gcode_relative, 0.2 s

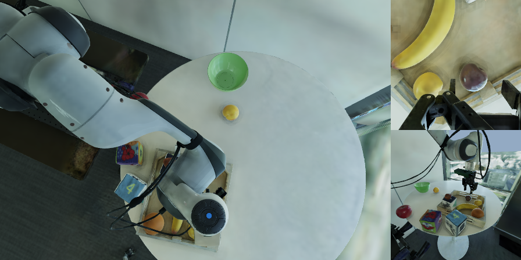R 669 -196 97, 3 1 -100, 39 92 2, 68. Camera 610 -154 977, -8 19 -98, 92 40 0

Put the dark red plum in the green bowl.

G91 G1 X4.3 Y2.0 Z-2.2 A-0.1 B0.3 C1.3 S67.9
